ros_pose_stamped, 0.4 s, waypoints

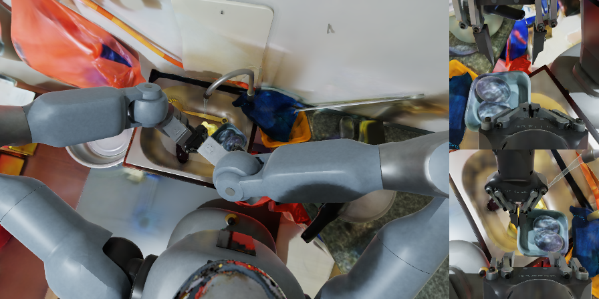R 316 59 215, 29 12 -95, 86 -47 20, 55. L 332 111 156, -8 -52 -85, -84 49 -22, 4. Camera 150 30 1061, 21 5 -98, 23 -97 0
right_pose: {position: {x: 0.3155, y: 0.0591, z: 0.2147}, orientation: {x: 0.842, y: 0.516, z: 0.157, w: 0.026}}
right_gripper: {position: 0.0548}
left_pose: {position: {x: 0.3316, y: 0.1111, z: 0.1555}, orientation: {x: 0.456, y: -0.846, z: 0.220, w: 0.167}}
left_gripper: {position: 0.0043}

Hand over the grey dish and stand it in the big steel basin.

right_pose: {position: {x: 0.3155, y: 0.0591, z: 0.2147}, orientation: {x: 0.842, y: 0.516, z: 0.156, w: 0.026}}
right_gripper: {position: 0.0557}
left_pose: {position: {x: 0.3130, y: 0.2740, z: 0.1422}, orientation: {x: 0.432, y: -0.862, z: 0.204, w: 0.172}}
left_gripper: {position: 0.0000}
